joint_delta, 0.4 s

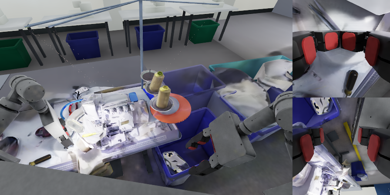R joints 136 -88 60 99 51 -119 -36, 432 -180 86, -2 37 -93, -100 -4 1, 106. L joints -109 -63 108 -106 -33 113 18, 473 516 -2, 1 -1 -100, -72 -69 0, 1. Torso joints 579. Base. Head 8 45. Camera 134 7 774, 70 9 -71, 14 -99 1

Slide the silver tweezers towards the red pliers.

R500500500500500500500499 L513504466498504508459499 B500500500 E500500
